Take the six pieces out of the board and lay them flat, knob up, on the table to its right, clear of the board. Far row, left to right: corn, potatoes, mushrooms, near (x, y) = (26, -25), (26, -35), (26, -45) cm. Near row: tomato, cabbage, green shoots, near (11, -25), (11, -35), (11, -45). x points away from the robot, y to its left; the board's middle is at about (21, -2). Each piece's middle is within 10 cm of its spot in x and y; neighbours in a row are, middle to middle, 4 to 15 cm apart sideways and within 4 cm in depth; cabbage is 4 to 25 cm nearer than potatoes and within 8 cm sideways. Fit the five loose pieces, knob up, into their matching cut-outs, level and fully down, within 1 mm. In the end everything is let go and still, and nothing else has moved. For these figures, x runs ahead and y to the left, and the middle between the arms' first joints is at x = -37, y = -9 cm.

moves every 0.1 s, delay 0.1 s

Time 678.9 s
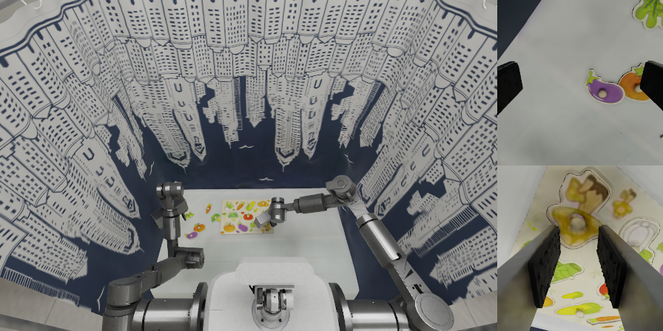C549 R519814412489598517417501444027e588692376 L400797402497600501573502568094e417770348

hold
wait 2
R501504501
R502508503
R501508502
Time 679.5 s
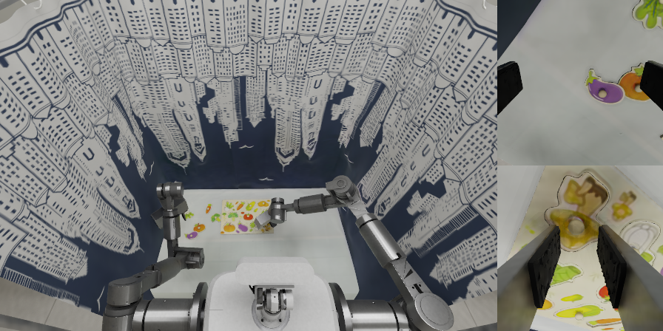C549 R519815412489598517417500444027e588693376 L400797402497600501573502568094e417770348

R500506500e507513501
R500503500500500500481e509513501
R501501500500500500481
hold
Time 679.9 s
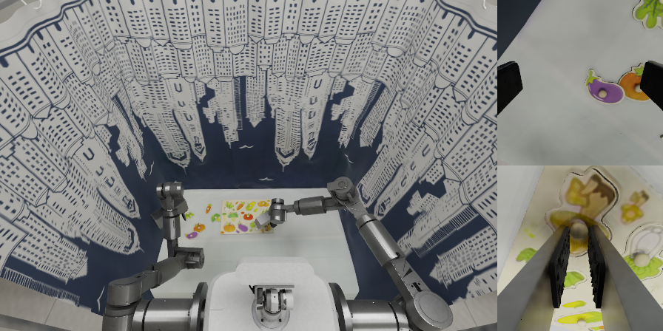C549 R519817413489598517417501444012e590697376 L400797402497600501573502568094e417770348

hold
R500497501
R500494501
R500490501e507500501
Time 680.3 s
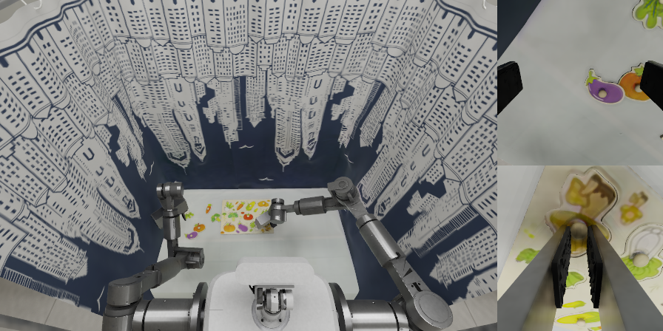C549 R519817412489598517417501444011e590697376 L400797402497600501573502568094e417770348

R500487501e509500501
R501487501
R500491500
R500490500
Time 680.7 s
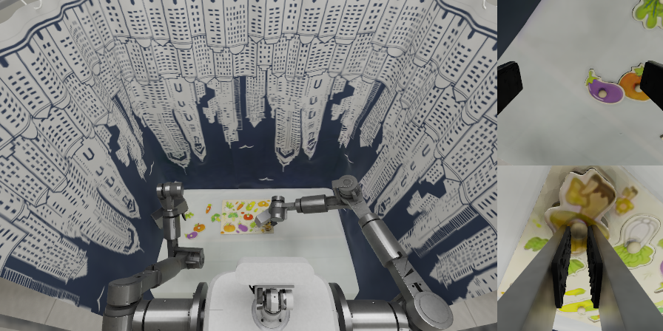C549 R519812412489598517417501444011e593696376 L400797402497600501573502568094e417770348

R500487500
R500486501e507496501
R500490500e507501501
R501497500
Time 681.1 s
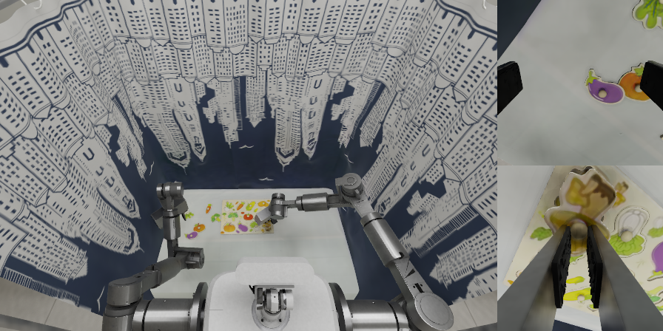C549 R519807413489598517417500444011e594694377 L400797402497600501573502568094e417770348

hold
hold
hold
R504502500499501500500e502498500
R517508500497505499500e504493501
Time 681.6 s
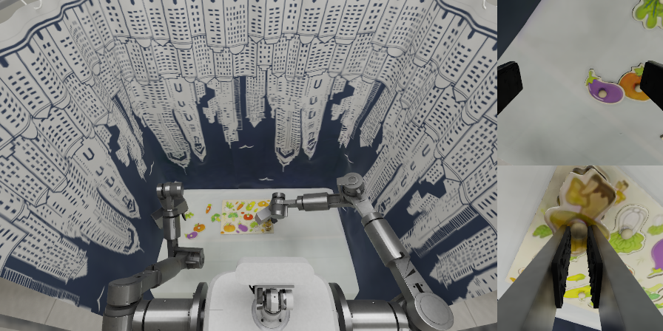C549 R519807412489598517417500444011e595693377 L400797402497600501573502568094e417770348

R534514501496511498500e505486501
R549517503495517497500e507480500
R562515508495522496500e507475500
R571510515496526496500e507471499
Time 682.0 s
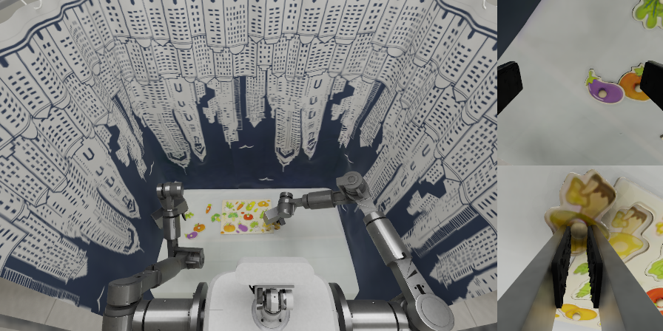C549 R536813412495599511407500462011e597687377 L400797402497600501573502568094e417770348

R577502523498530497500e508469498
R580494530501532498500e508468497
R578486535505532498500e507469495
R571480536507530499500e505472495
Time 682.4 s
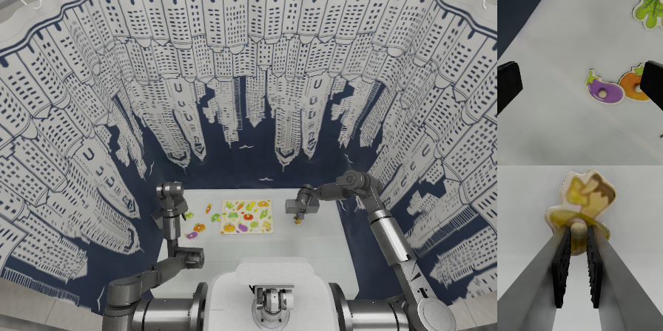C549 R570813422504599510400503508011e600675376 L400797402497600501573502568094e417770348

R560477533507525500500e504475495
R545479527506519501500e503482496
R527487516504511501500e502489497
R510495506502504500500e501496499
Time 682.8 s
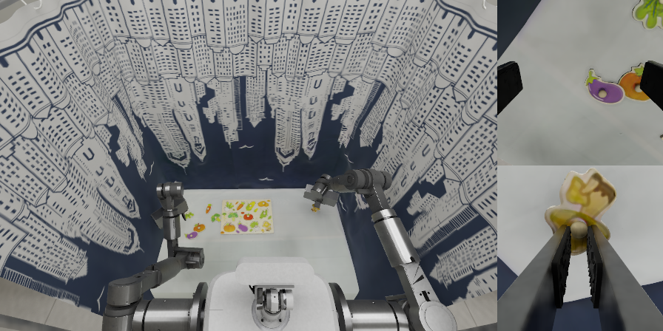C549 R594805434509598517409501541011e602665374 L400797402497600501573502568094e417770348

R502499501
hold
hold
hold
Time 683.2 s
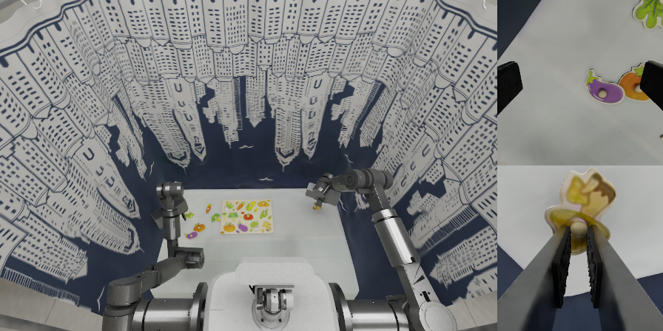C549 R595804435509598518410501543011e602665374 L400797402497600501573502568094e417770348

R500506500
R500512500
R500514499
R501508499
R501508500
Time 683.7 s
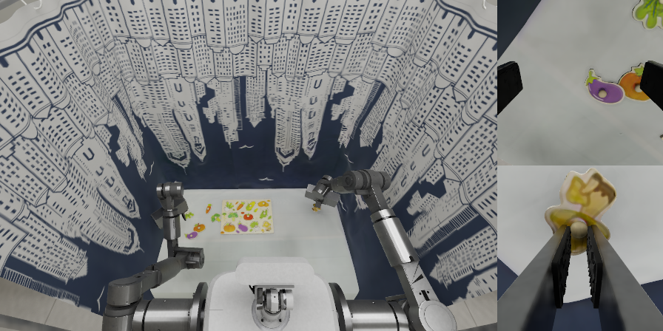C549 R595808435509598518410500543011e602667375 L400797402497600501573502568094e417770348

R500512500
R500514499e505513503
R500514499e507513503
R501512500
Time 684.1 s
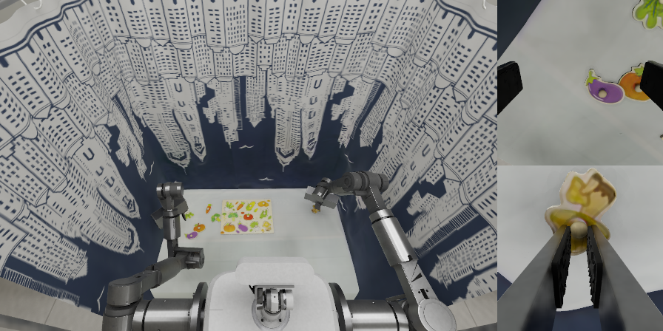C549 R595813436509598519410500543011e602671376 L400797402497600501573502568094e417770348

R501511499
R500509499
R500507500
R500506500
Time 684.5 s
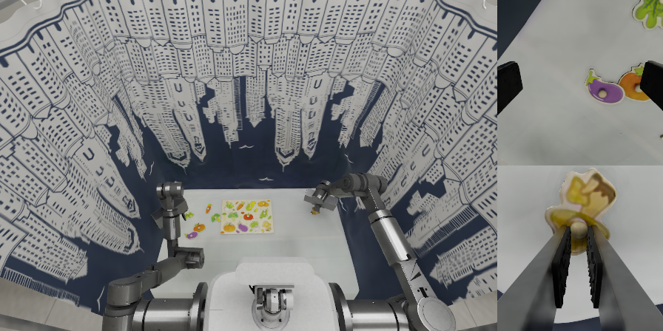C549 R595817435509598519410500543011e603675376 L400797402497600501573502568094e417770348

R500503500500500500515
R500501500500500500515e507503501
R500498500500500500505e508500500
R501495500
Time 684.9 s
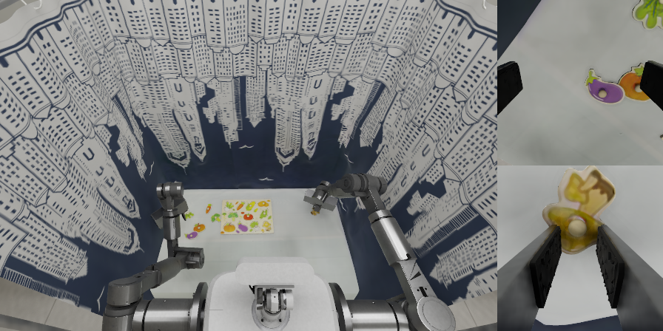C549 R595818436509598519410500543026e604676377 L400797402497600501573502568094e417770348

R500490500
R500486500
R500485501
R500486501
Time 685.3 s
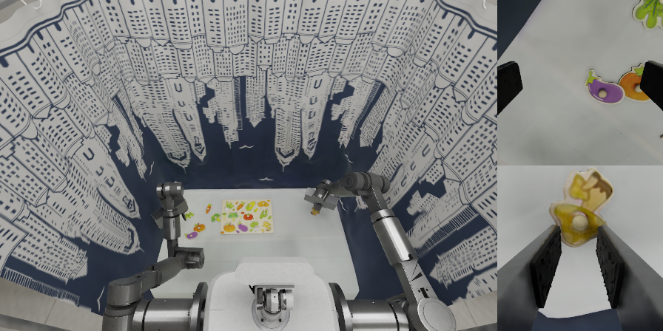C549 R595814435509598519410500543026e605673376 L400797402497600501573502568094e417770348

R500492500
hold
hold
hold
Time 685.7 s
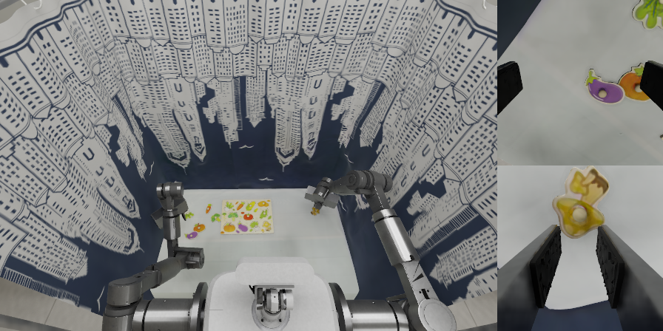C549 R595811435509598519410500543026e605671375 L400797402497600501573502568094e417770348

hold
R493502500500498500500e498503501
R471505501499493500500e491510502
R445508502499487500500e483519503
R423509501500483500500e476526502
R411508498500481501500e471531501
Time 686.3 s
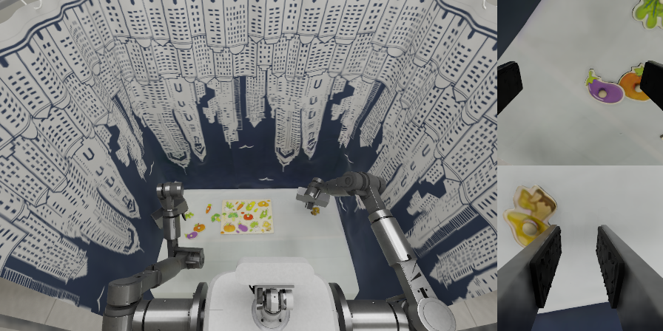C549 R578813437507598519405501530026e600677376 L400797402497600501573502568094e417770348

R407505494500482501500e468534499
R410502491501484500500e466536496
R418500489501486500500e466534493
R431498487500489500500e468530492
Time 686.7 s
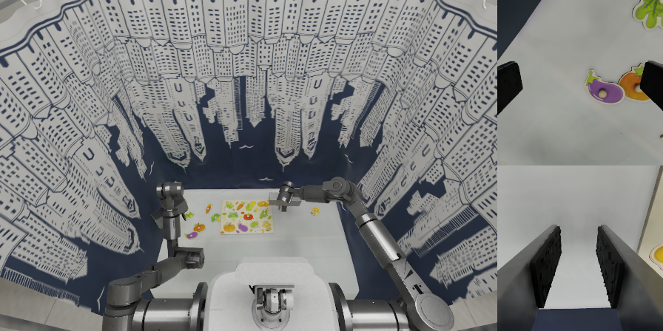C549 R540814435501598521400500504026e587691375 L400797402497600501573502568094e417770348

R446498486500492500500e473525491
R463499489500495500500e480518493
R479499493e488511495
R492500496e495504498
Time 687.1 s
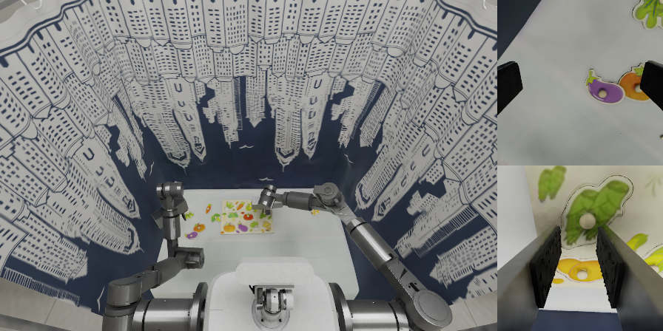C549 R520813431499598522400500493026e577700373 L400797402497600501573502568094e417770348

hold
hold
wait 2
R500506501
R500511500
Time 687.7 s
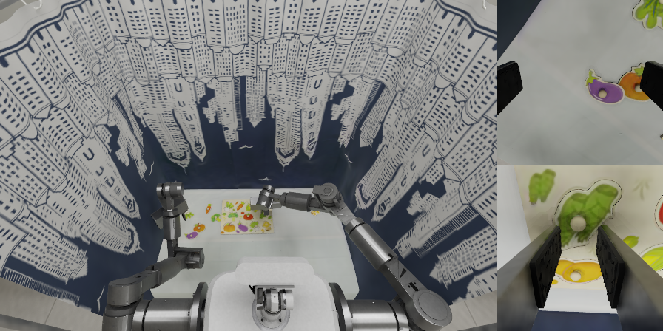C549 R518813430499598521400500493026e576701372 L400797402497600501573502568094e417770348

R500509499
R500506499
R500505500e504514500
R500504501500500500482e505514500
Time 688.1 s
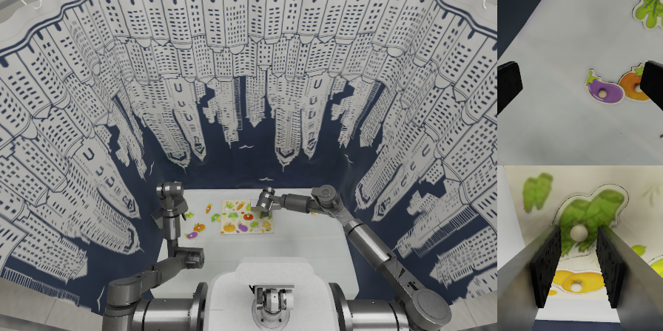C549 R518817430499598521400500494026e575704372 L400797402497600501573502568094e417770348

R500502500499500500482
hold
hold
R500497501
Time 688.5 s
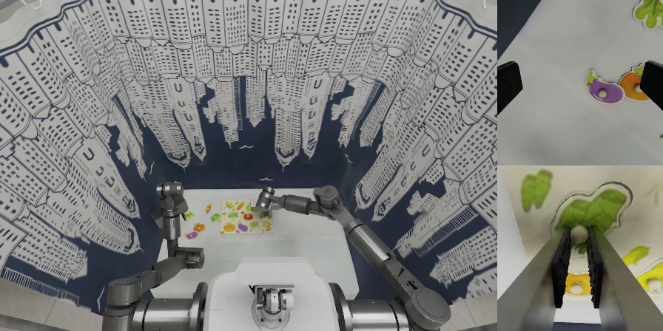C549 R518818431499598521400500493012e576707372 L400797402497600501573502568094e417770348

R500494502
R501490501500500500506
R500487500e509498503
R500486501e509500503
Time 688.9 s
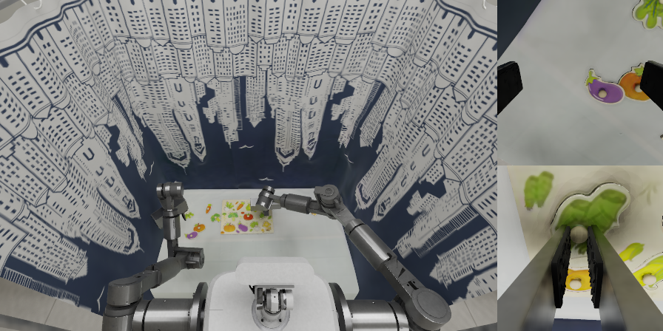C549 R518815430499598521400500493012e576706372 L400797402497600501573502568094e417770348

R501487501
R500486500
R501490500
R500496500
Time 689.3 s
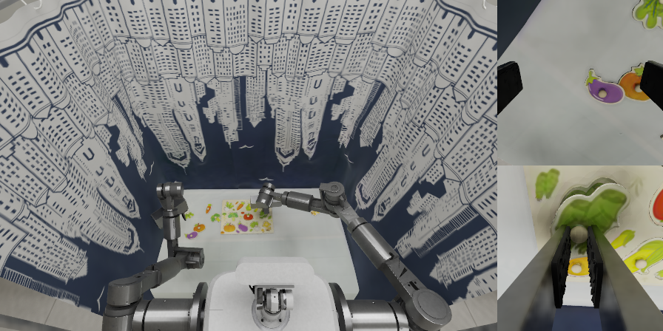C549 R518810430499598521400500493012e579704373 L400797402497600501573502568094e417770348

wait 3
Re502499501
R501499501501501501500e503496501
R502499501502503501500e505492502
R504500500503505501500e506490503
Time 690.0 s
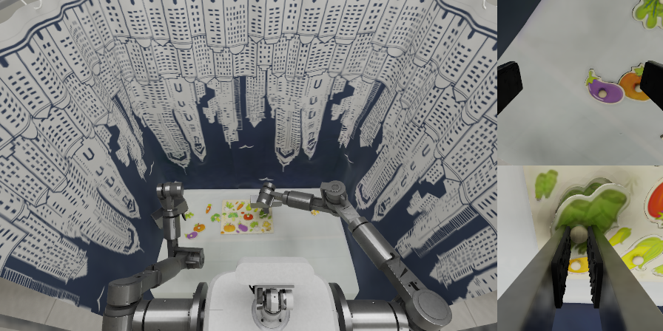C549 R518809430498598521400500495012e580702373 L400797402497600501573502568094e417770348

R505500498503506502500e509486504
R509502496503507503500e510483504
R515503495503509503500e512480504
R522505492501510502500e511478503
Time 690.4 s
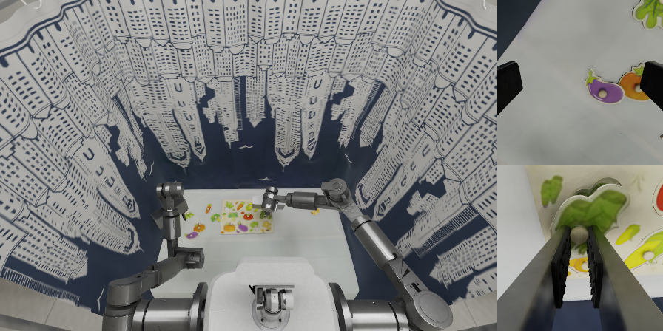C549 R521809429498597526400496505012e583696374 L400797402497600501573502568094e417770348

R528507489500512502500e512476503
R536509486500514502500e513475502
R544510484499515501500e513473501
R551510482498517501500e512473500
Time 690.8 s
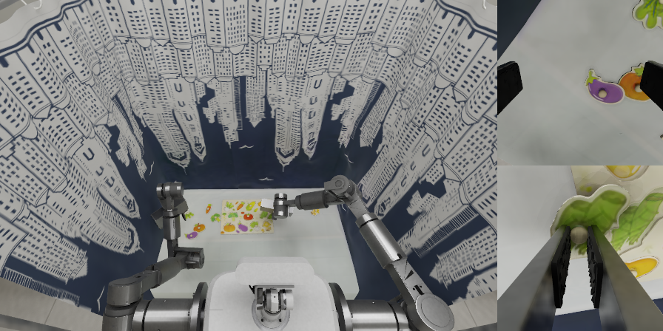C549 R534813423500596526403493525012e588687375 L400797402497600501573502568094e417770348

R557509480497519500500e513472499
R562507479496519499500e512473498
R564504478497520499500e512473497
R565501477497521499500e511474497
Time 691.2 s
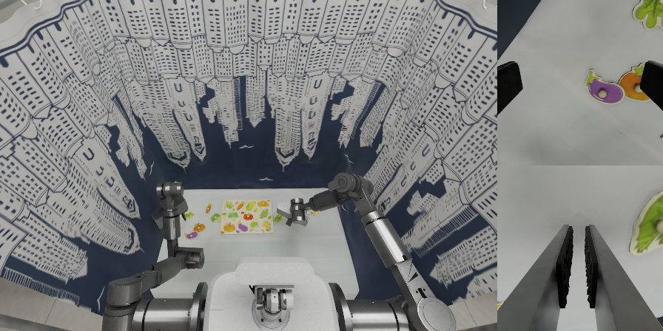C549 R558817414507598521414495551008e592676375 L400797402497600501573502568094e417770348

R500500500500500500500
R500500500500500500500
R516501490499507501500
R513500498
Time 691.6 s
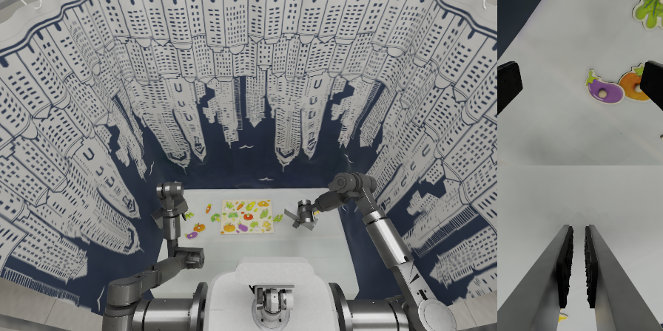C549 R567817411509598519420496560008e593671374 L400797402497600501573502568094e417770348

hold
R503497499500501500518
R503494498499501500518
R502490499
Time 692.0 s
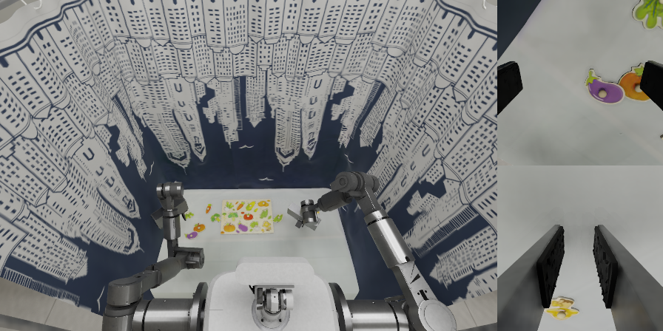C549 R568816411509598519421496561021e594671374 L400797402497600501573502568094e417770348

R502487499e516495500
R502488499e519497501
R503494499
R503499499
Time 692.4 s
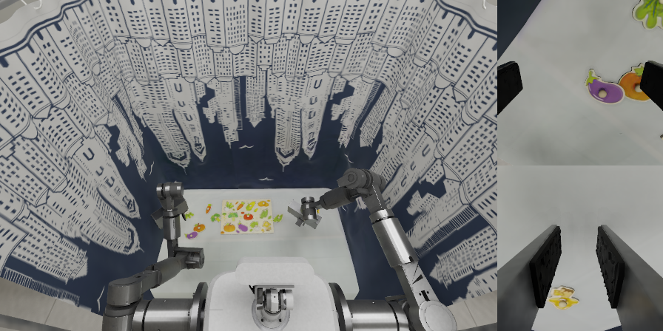C549 R568812411509598518421496561026e599669374 L400797402497600501573502568094e417770348

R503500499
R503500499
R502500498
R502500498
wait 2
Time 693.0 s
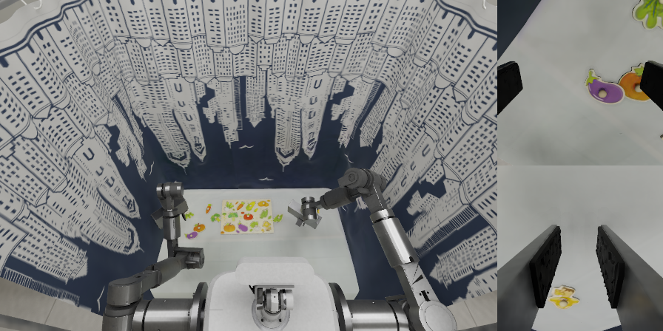C549 R568811410509598518421496561026e599669374 L400797402497600501573502568094e417770348

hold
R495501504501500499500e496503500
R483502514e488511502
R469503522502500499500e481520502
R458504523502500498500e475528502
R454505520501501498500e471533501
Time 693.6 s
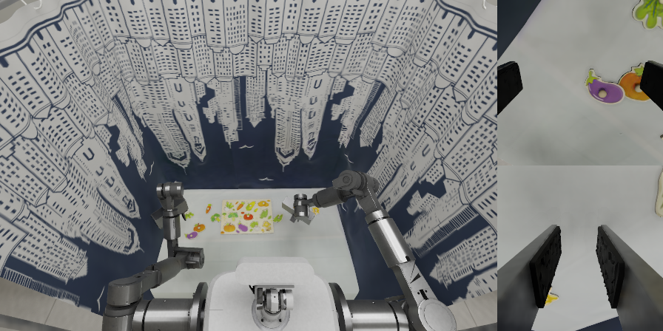C549 R560812418511597521421496562026e594674375 L400797402497600501573502568094e417770348

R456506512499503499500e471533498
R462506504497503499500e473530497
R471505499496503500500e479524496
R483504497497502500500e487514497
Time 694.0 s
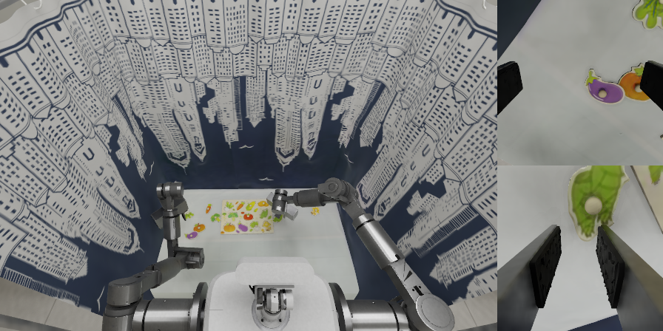C549 R544813424514597519423498564026e583686374 L400797402497600501573502568094e417770348

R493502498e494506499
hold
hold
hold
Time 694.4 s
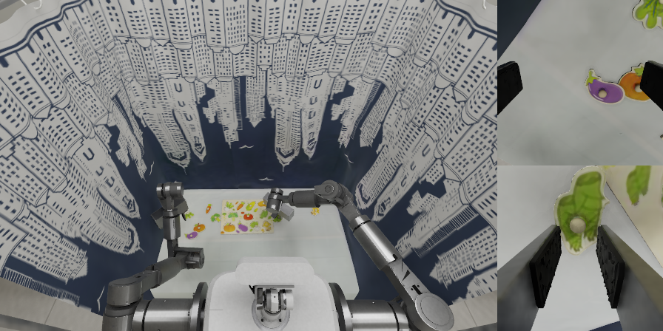C549 R539814423514598516425500566026e580690374 L400797402497600501573502568094e417770348

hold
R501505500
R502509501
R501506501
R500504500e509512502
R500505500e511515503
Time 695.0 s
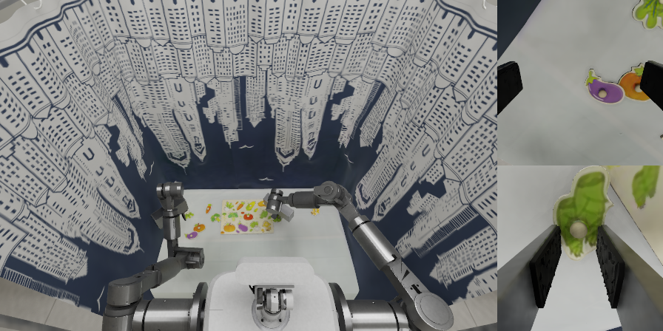C549 R539816423514598516425500566026e579692374 L400797402497600501573502568094e417770348

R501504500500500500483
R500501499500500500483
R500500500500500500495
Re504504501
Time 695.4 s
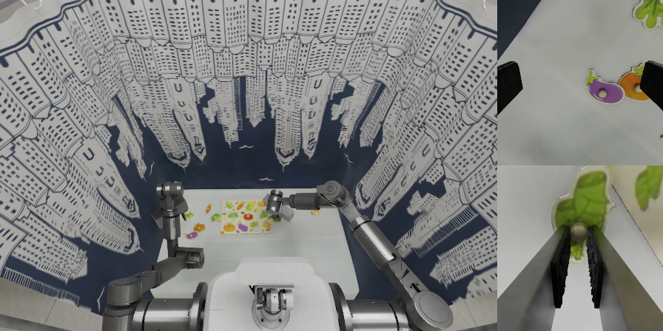C549 R539818423514598517424500565012e582696374 L400797402497600501573502568094e417770348

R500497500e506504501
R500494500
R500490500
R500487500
